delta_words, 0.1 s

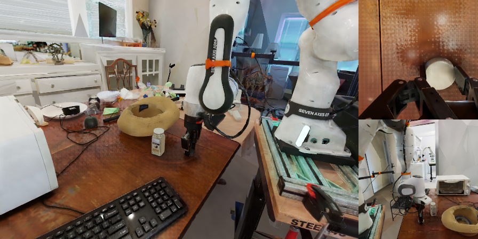R 77 408 606, 0 100 0, -50 0 -87, 44. Camera 421, 3 41 91, 100 -8 0

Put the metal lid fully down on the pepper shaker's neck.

R right 1 up 3 ccw 1 close 40
